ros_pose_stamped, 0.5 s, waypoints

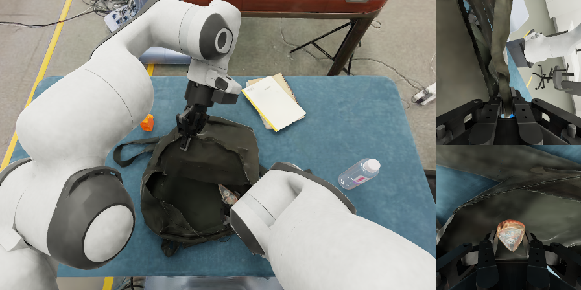R 379 -53 64, 51 36 -78, -55 83 2, 35. L 492 69 235, -73 30 -62, -48 42 77, 8. Camera 216 -19 861, 39 1 -92, 1 -100 -1
right_pose: {position: {x: 0.3789, y: -0.0534, z: 0.0639}, orientation: {x: -0.268, y: 0.905, z: 0.105, w: 0.313}}
right_gripper: {position: 0.0350}
left_pose: {position: {x: 0.4916, y: 0.0689, z: 0.2351}, orientation: {x: 0.421, y: -0.794, z: -0.338, w: 0.278}}
left_gripper: {position: 0.0081}

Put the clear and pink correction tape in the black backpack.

right_pose: {position: {x: 0.4111, y: -0.0388, z: 0.0420}, orientation: {x: -0.263, y: 0.905, z: 0.098, w: 0.320}}
right_gripper: {position: 0.0002}
left_pose: {position: {x: 0.4916, y: 0.0690, z: 0.2351}, orientation: {x: 0.422, y: -0.794, z: -0.339, w: 0.277}}
left_gripper: {position: 0.0002}
